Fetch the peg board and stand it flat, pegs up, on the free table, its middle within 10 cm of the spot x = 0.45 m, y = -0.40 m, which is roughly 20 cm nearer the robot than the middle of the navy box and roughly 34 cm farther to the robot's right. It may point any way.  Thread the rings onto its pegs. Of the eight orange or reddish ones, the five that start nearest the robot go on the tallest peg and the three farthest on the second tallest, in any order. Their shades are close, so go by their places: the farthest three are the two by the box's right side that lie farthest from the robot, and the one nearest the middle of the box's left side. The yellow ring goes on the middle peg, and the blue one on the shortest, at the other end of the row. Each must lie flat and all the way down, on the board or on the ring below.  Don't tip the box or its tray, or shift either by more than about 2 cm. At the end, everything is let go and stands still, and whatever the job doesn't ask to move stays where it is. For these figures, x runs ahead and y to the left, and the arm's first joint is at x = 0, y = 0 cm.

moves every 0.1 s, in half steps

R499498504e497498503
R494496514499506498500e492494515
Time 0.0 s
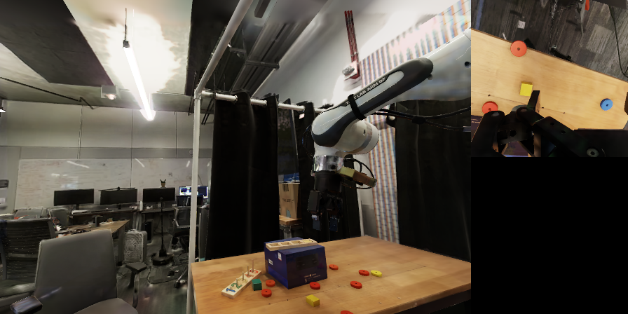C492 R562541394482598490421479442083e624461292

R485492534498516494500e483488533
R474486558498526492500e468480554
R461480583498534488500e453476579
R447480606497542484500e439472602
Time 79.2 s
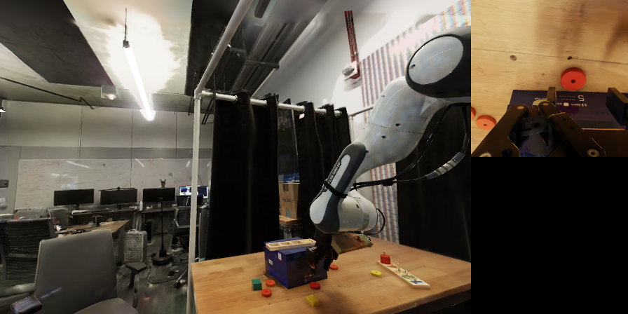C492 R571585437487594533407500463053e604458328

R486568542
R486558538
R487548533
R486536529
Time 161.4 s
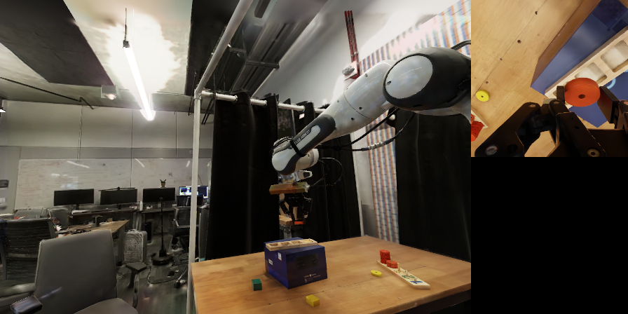C492 R565546457515598515416505554036e599460337

R607564563501466516490e525504521
R617562560505468517490e530504522
R625560558509468516490e531504520
R634558553512470513490e533504519
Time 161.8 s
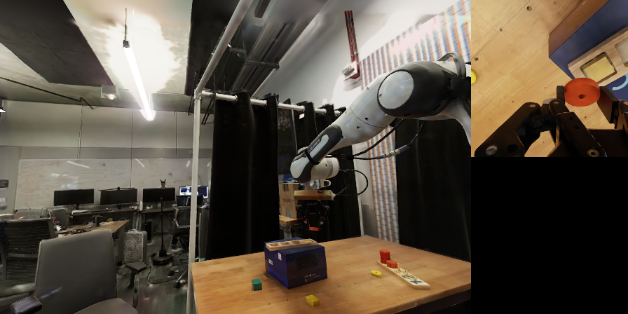C492 R584555467504599517409497540036e603461341

R639554545516472510490e534504517
R644550539519474507490e534504515
R648548532520476504490e535504510
R651544522521478500490e535504510
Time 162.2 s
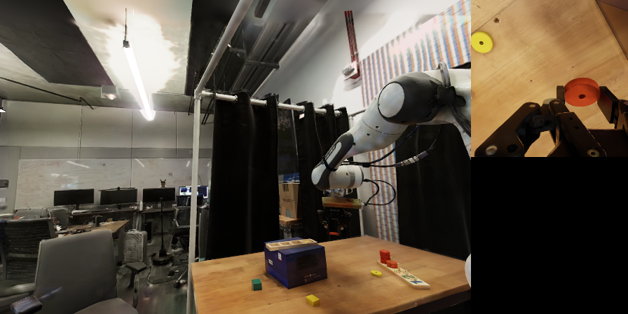C492 R608562474498597523404491528036e608462345

R653542514522480497490e534504508
R652538505521482494490e533504505
R648536498520484492490e532504503
R644532491520488490490e532502501
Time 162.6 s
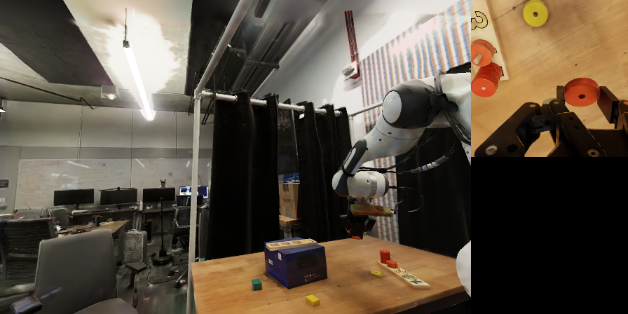C492 R633568475498595531402491519036e613464347

R636528485519490488490e529502499
R626526480517490486490e529502497
R610522477515492487490e524500497
R593518476513494488490e521500494
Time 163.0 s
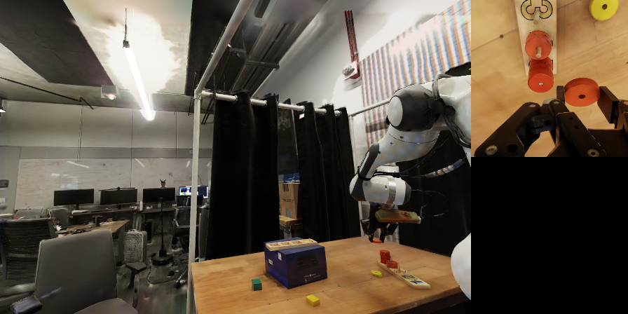C492 R653572473501593537401495515036e618465349

R575514477513496488490e517500493
R557510480512496490490e512498492
R535508485508496491490e508498491
R516504491506498494490e504496492
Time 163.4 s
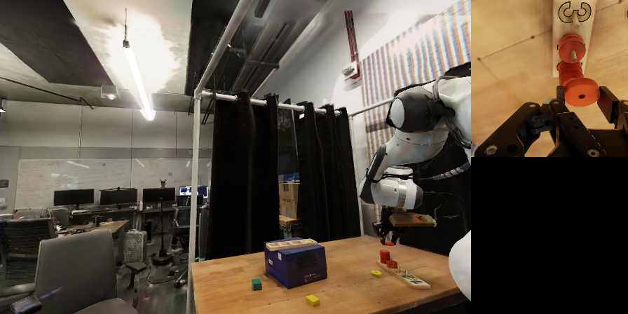C492 R662574471504592539401499513036e620465349

R505500494507498496490
R501500496507500496490
R500500494505500496490
R502500493505500496490
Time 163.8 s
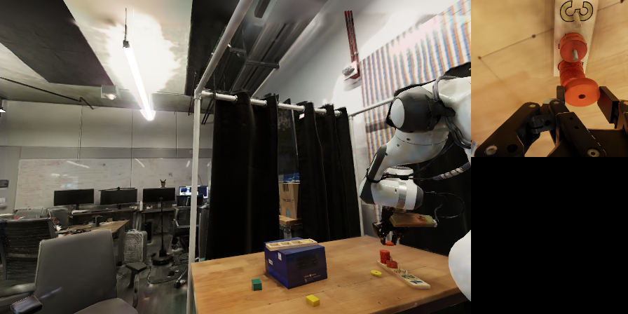C492 R662574471504592540401499513036e620465349

R502500493505500496490
R501500491
R500498492
R500496492
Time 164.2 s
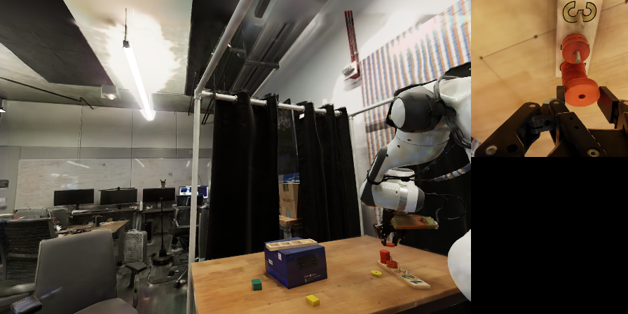C492 R663575471505591542401500513036e620465349

R498492494
R499492496
R497494497
R497498499
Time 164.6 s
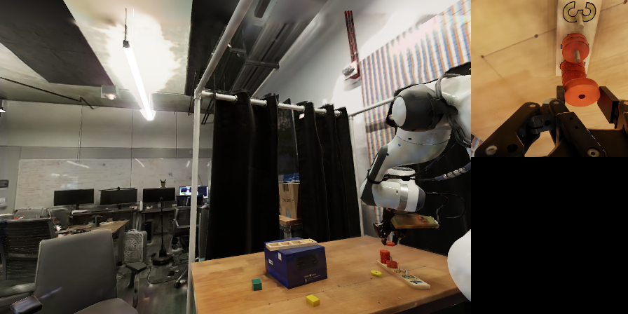C492 R663574470506591542401500513036e620465348

hold
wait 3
R501518502
R499534503
R499542504
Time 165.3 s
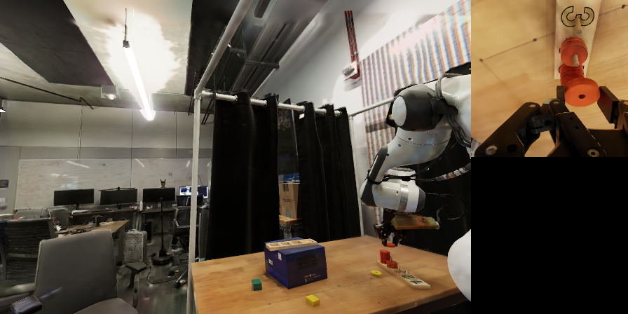C492 R662576469505591541401500513036e620465348

R502546508
R504542511
R505536511
R505530511
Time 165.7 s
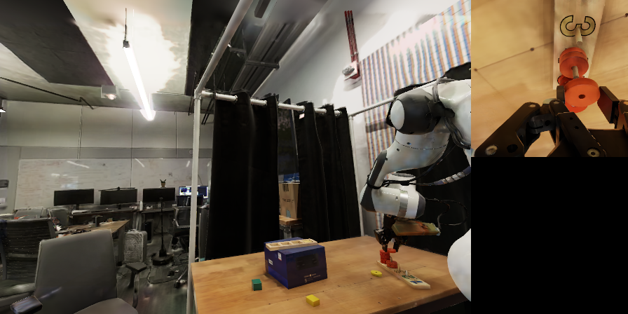C492 R662581469505591541401500512036e621466350

R505526511
R505520511
R505520511
R505522511
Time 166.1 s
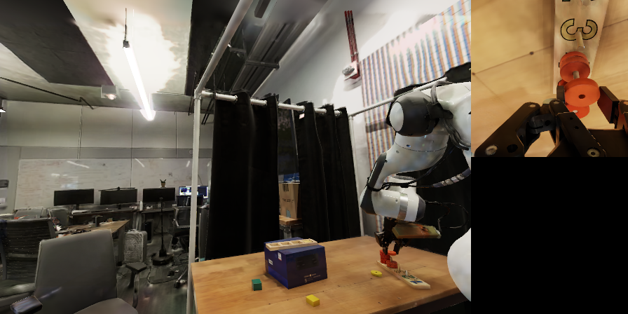C492 R662583469505591541401500512036e621467352

R505518511
R505514509
R505510509
R505508509
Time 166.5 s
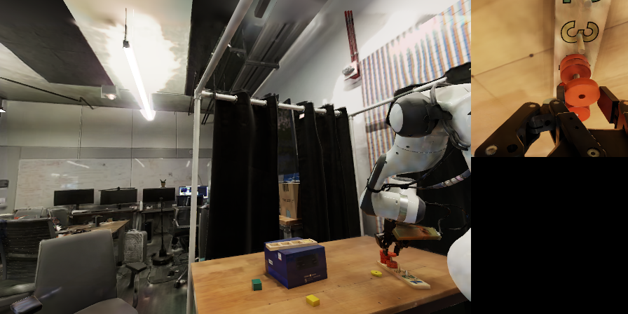C492 R662584469505591541401500512036e622467352

R505508509
R505508509
R505508509
R502506508
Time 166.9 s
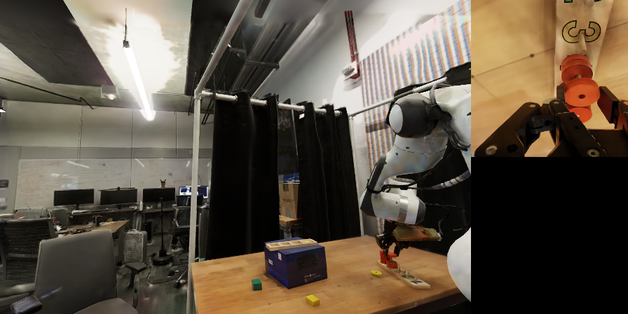C492 R662585470505591542401500513036e622467353

R502502508
R502498506
R502496506
R501496504
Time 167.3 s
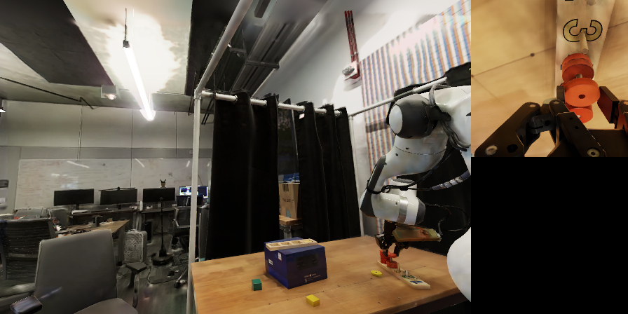C492 R662585470506591542401500513036e622468353

hold
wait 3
R498504501
R498506501
R498508501
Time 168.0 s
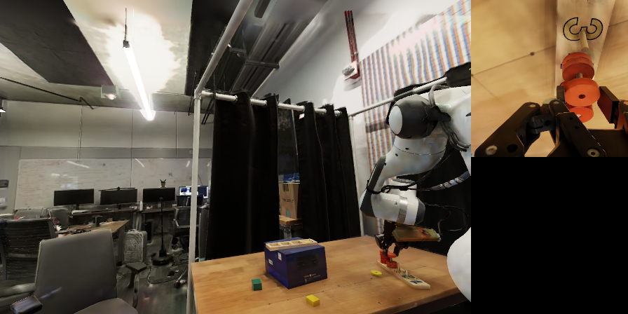C492 R662586470506591542401500513036e622468354

R500510500
R500510500
R500510500
R500506500
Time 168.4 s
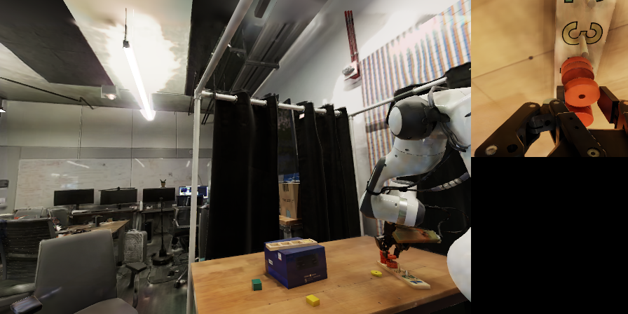C492 R662587470505591541401500513036e622468354

hold
hold
hold
hold
hold
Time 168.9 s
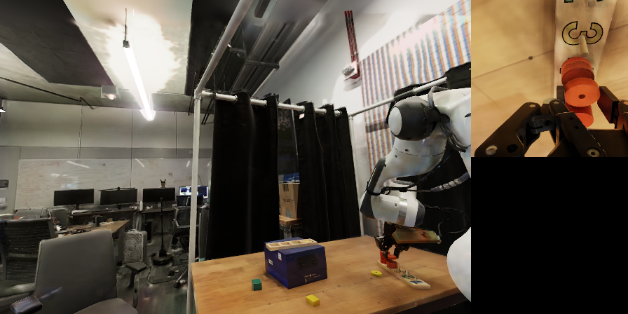C492 R662587470505591542401500513036e622469355

hold
hold
hold
R501508497
R501518497
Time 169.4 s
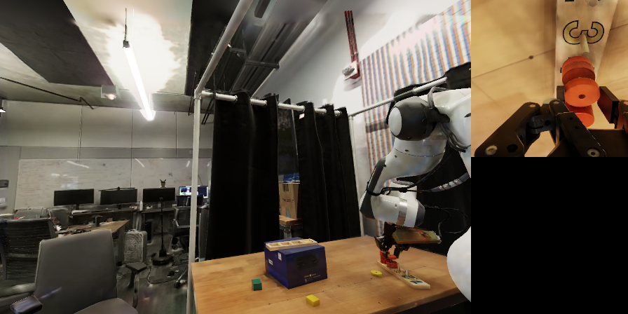C492 R662588471505591542401500513036e623469355

R499522498
R499524498
R499520498
R499512498
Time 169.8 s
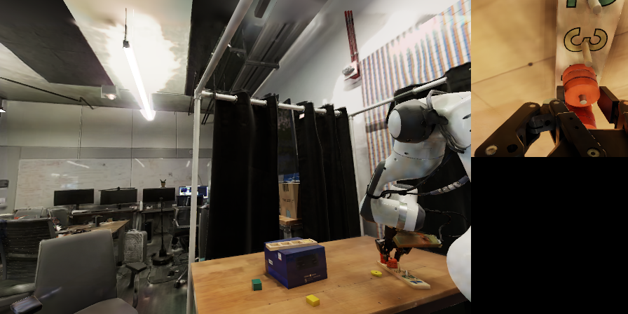C492 R662591471505591542401500513036e623470356

R499506498500500500516
R499504498500500500516
R499500498498500501516
R499494498498500501510
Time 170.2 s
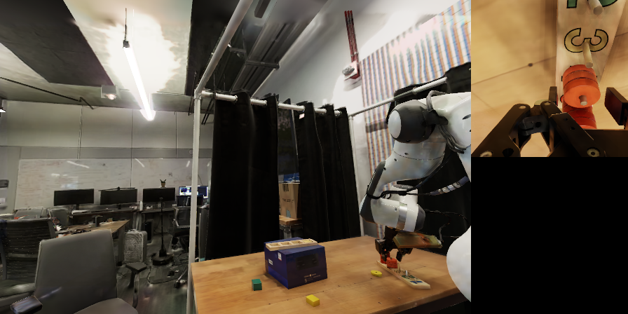C492 R662591471505591542401500513051e624470357

R499470498
R499448498
R492404494
R485366486
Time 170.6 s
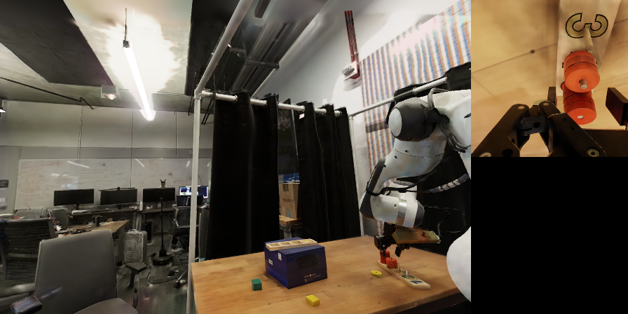C492 R663585472506590543401501512052e622468354

R469340474
R453332464
R437338452494504502500
R426350443494504502500
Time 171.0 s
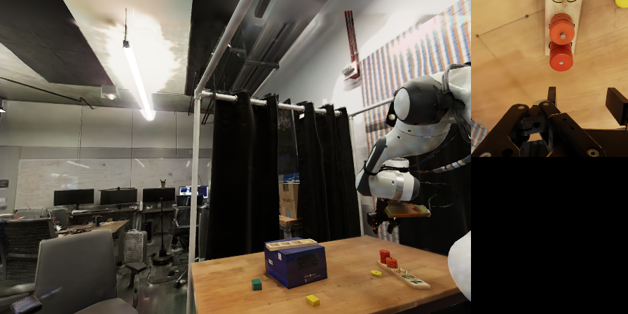C492 R657560472505589544401500510052e617462341

R415364436494506502500
R409374428492506502500
R405380423492506502500
R402382421494506500500
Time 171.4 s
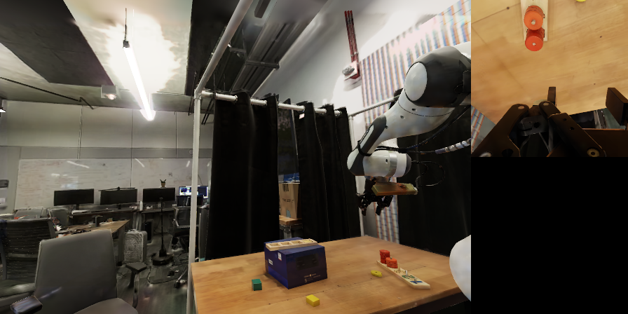C492 R644540467504589544400499509052e611458327

R404384421494508500500
R405386423494508500500
R417398427494508500500
R431410433493508498500
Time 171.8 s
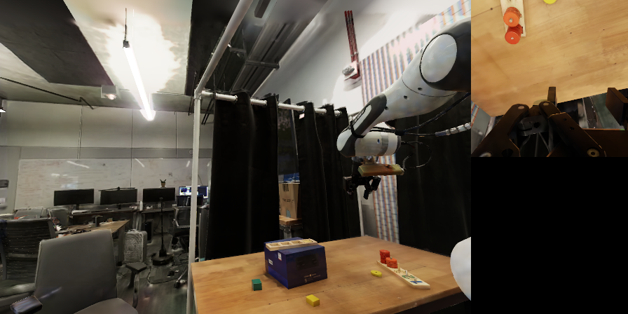C492 R628523460503589545400499509052e606457314

R461442449493510498500
R485472465493510498500
R503494476494510500500
R509504482494508500500
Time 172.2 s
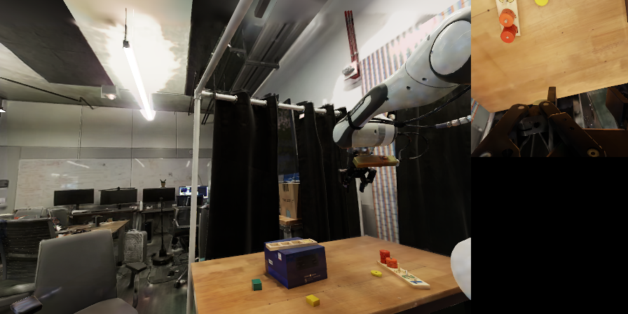C492 R624516457504589545400499509052e604457309

R509506482494508500500
R509506482494508500500
R508504485494508500500
R505500490496506499500
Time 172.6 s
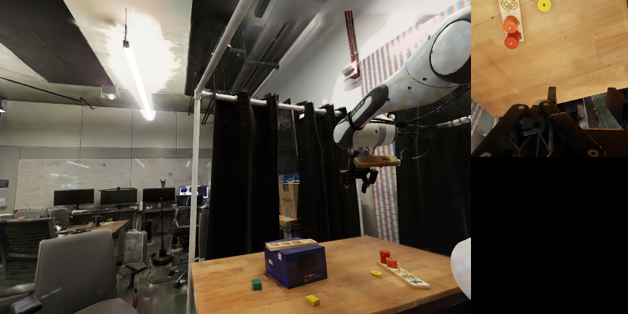C492 R625518455505590542401500512052e604457309

R500496494
R497494497
R497494499
R500494500
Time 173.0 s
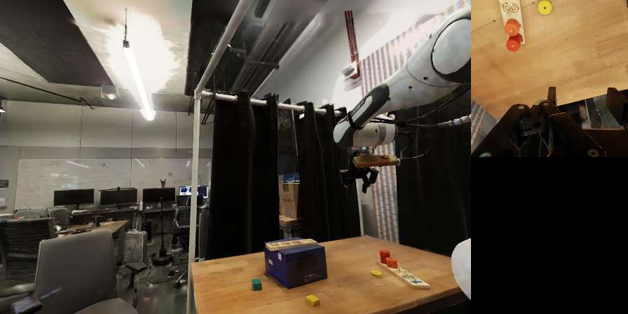C492 R625517454506591542401500513052e604457309

hold
hold
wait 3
R489506504500498500500e501500504
R461520508497494503500e505500511
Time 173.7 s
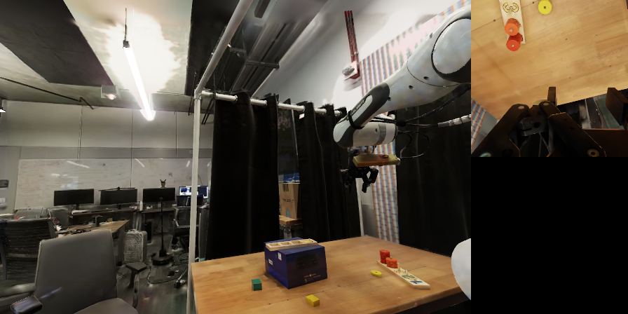C492 R624517454505591542401500513052e604457309

R417542515493488504500e509498522
R366570520490482507500e514498538
R318598521484476509500e515498554
R277620510480472508500e511500570
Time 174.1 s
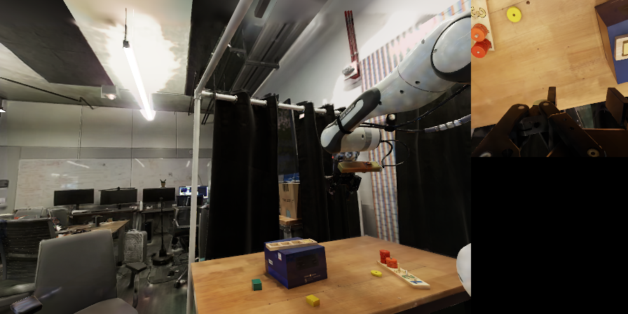C492 R603526456498593536400497503052e606457313

R246638492477468507500e499502580
R320602493484478503500e496502562
R310610475484476501500e486506565
R292618451484474501500e474508566
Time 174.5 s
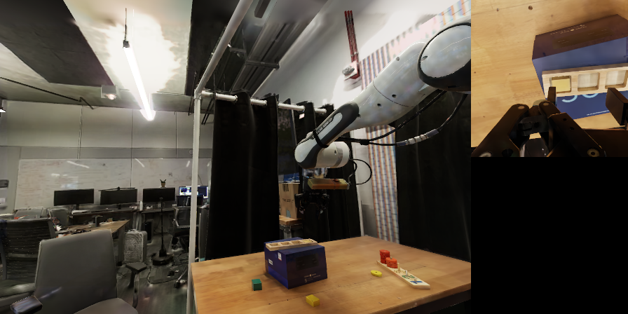C492 R570543451493597523401495488052e605457322

R251638418481468500500e459512571
R310608435487476500500e465510555
R312616413486474496500e454514554
R318620391487472493500e444518549
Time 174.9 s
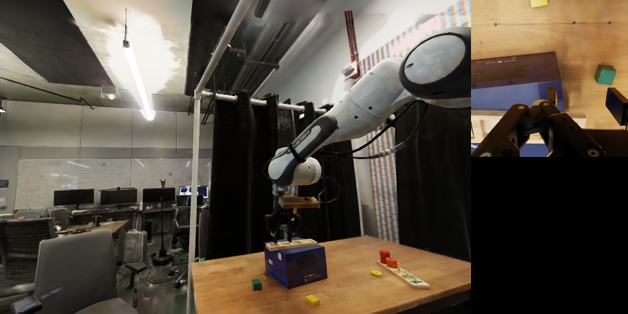C492 R537560437492599511404495473052e599459330

R306632361485470492500e430520545
R356600394490478495500e445516532
R371598387492480494500e440518523
R392592389493480492500e440518514
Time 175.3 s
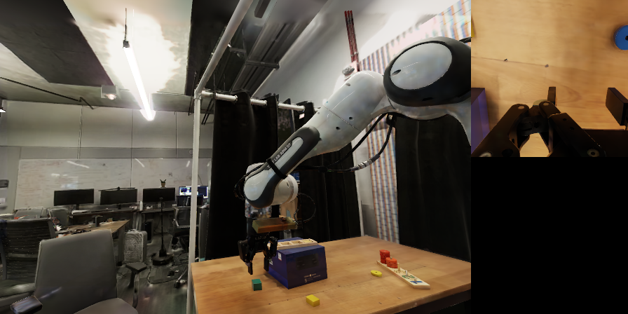C492 R513576416496600502408497460052e590461335

R401590384495480491500e440520508
R416580396496484493500e445518506
R443560430499490496500e459514504
R472536471e478508505
